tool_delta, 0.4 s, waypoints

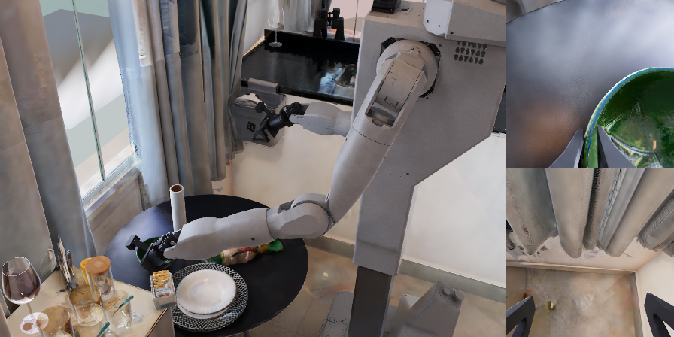R 24 1161 1961, -69 62 36, 37 -12 92, 89. L -350 1299 1335, -51 77 39, 32 -25 91, 12. Base. Camera 1349, 0 56 83, 100 0 0

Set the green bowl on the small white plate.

R500500500500500500501 L519514468500498500490 B500500500
